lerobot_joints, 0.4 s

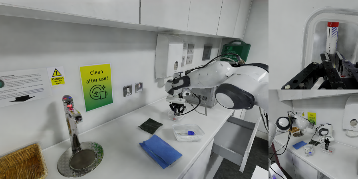R joints 19 42 -43 -88 29 114 42, 656 -183 16, -7 -2 -100, 95 29 -7, 17. Camera 141 643 539, 75 -58 -32, -61 -79 0
{"j1.pos": 18.7, "j2.pos": 41.5, "j3.pos": -43.5, "j4.pos": -88.1, "j5.pos": 28.8, "j6.pos": 114.5, "j7.pos": 41.8, "grip.pos": 19}

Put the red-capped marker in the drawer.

{"j1.pos": 19.0, "j2.pos": 40.4, "j3.pos": -44.5, "j4.pos": -86.7, "j5.pos": 28.0, "j6.pos": 112.0, "j7.pos": 42.4, "grip.pos": 0}
